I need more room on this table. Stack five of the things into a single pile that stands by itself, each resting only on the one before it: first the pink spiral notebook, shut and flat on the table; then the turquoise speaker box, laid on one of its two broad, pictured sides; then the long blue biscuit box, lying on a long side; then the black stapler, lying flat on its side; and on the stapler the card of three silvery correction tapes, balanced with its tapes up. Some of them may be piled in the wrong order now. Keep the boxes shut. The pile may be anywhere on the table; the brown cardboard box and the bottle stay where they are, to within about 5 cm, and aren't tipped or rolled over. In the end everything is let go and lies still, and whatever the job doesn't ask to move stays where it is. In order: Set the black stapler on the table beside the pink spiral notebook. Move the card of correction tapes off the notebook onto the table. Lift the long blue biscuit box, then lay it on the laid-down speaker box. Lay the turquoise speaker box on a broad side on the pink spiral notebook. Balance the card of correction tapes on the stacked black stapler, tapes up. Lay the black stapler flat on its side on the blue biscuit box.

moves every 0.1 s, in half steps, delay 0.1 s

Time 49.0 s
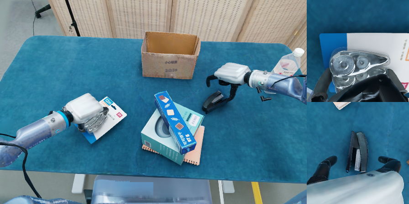C556 R562652368487598489434500575081e607579282 L447659337513598488568499573082e391564285

R509514505500508500500
R506512505500506500500
R507512504500506500500
R512512505500508500500
R509512505500506500500
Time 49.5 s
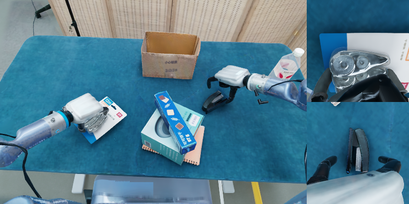C556 R564656369486598489438500579081e607581281 L447659337513598488568499573082e391564285

R505508504
R503502503
R503496503
R502496504
R502496504
R502496504
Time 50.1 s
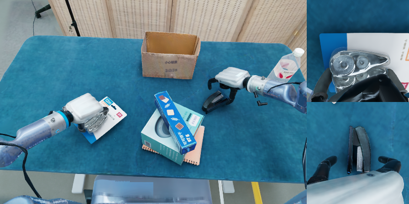C556 R564657369486598489440500580081e606583281 L447659337513598489568499573082e391564285

R500496503
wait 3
R497524497
R494548495
R489552491
R494540492
R498528496
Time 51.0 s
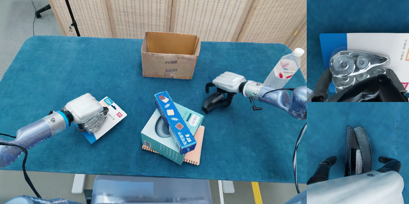C556 R563664369486599490440500580081e604588281 L447659337513598489568499573082e391564285

R498522496
R500512497499502502460
R498506499500502500460
R498502499500502500460
R500502497500500500460
